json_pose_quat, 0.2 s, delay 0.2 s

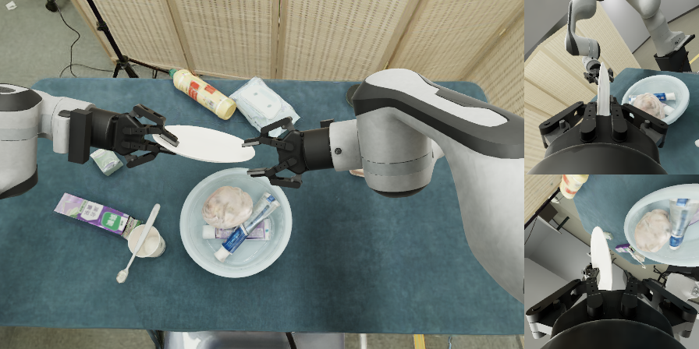R 502 37 260, -7 93 -35, -79 -27 -55, 47. L 509 200 267, -5 -98 -20, -74 17 -66, 8. Camera 234 -8 851, 37 4 -93, 11 -99 0
{"right": {"position": [0.502, 0.037, 0.260], "rotation": [0.496, -0.745, 0.346, 0.280], "gripper": 0.047}, "left": {"position": [0.509, 0.200, 0.267], "rotation": [0.271, 0.298, -0.714, 0.572], "gripper": 0.008}}

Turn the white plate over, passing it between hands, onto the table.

{"right": {"position": [0.505, 0.038, 0.257], "rotation": [0.499, -0.747, 0.349, 0.268], "gripper": 0.046}, "left": {"rotation": [0.271, 0.297, -0.714, 0.572], "gripper": 0.000}}
